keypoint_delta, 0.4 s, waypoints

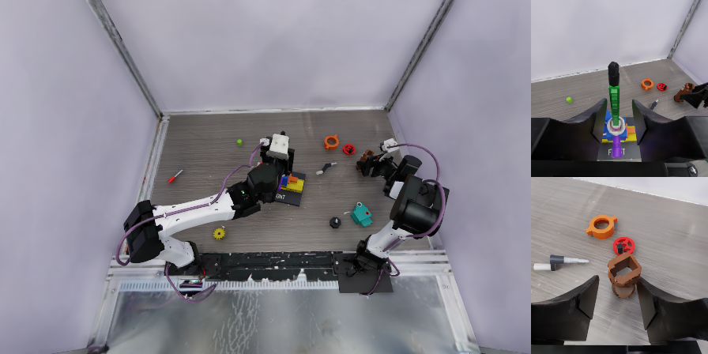R 385 872 557, -38 27 88, 92 2 39, 59. L 34 643 457, 28 2 96, 96 -2 -28, 41. Camera 956, -3 87 49, 100 3 0

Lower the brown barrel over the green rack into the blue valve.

R503495504503503504513498502 L490509483504509499495504502
